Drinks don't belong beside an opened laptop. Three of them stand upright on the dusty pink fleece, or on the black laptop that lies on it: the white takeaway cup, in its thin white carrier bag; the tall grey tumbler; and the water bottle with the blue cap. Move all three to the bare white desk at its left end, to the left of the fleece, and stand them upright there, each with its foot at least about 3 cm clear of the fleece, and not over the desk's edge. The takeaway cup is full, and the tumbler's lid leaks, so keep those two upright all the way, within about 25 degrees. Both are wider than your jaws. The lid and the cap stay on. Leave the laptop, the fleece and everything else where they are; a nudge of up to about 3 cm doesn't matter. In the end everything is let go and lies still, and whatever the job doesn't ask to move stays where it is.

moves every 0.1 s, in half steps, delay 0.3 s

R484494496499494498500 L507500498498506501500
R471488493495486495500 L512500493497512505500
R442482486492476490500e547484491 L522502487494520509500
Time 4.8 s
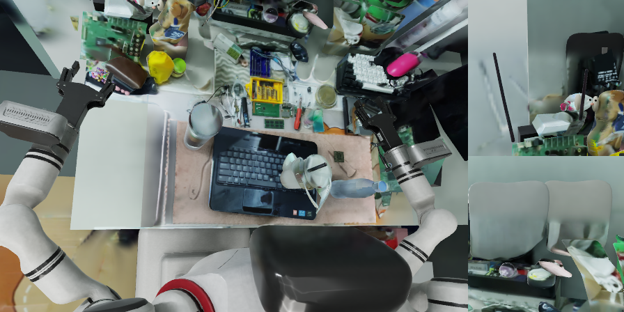C572 R637656319476526594597500525064e627649199 L469658319523528593597499476063e481649201

R418476482491470486500e555480495 L531504483491528512500e428474493
R411484478490466483500 L540502479488536516500e413466502
R414492479490462481500 L538504472486540517500
R411496478488456481500 L543502473485542519500
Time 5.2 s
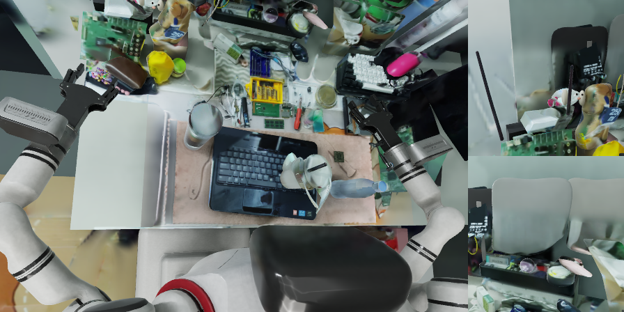C572 R628653317466531589593497536063e633647200 L473659317532532589594503465063e475647202

R409496478486454480500 L545502474485542519500
R399498476487452478500 L545502474486542517500
R394500472487452478500 L543502473488544518500
R392498472487452478500 L543500473487544520500
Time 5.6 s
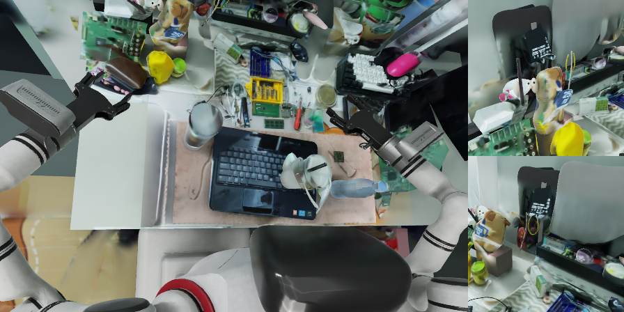C572 R609651312447543573578491562063e644642207 L481659311551546573579509440063e459640206

R393498474487452478500 L543500473485542519500
R398498478487452478500 L543500473485542519500
R405498477487452478500 L543500473488542518500
R413502479488454481500 L541498473488542518500
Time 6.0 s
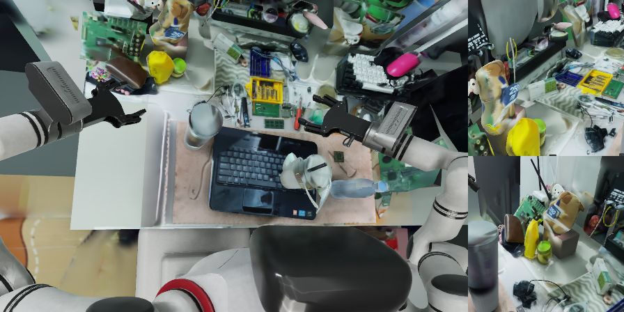C572 R586652306434559546551489586063e652633226 L491660305563560550556510417063e449631217

R416506480488456483500 L541500473486542517500
R420522481489464485500 L536498478488538516500
R421534479491470487500 L531498481490532514500
R445536483492478490500 L522498487494522509500
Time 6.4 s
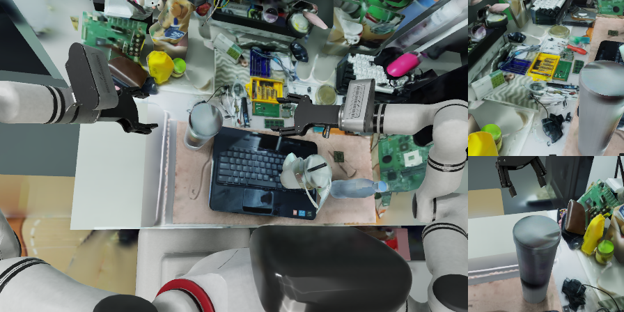C572 R568653301433572517518494598063e646623250 L499661299566572523527505404063e446622232

R464524489495482495500 L514500491496516507500
R484514496497490497500 L505500495497508503500
R495504497
hold
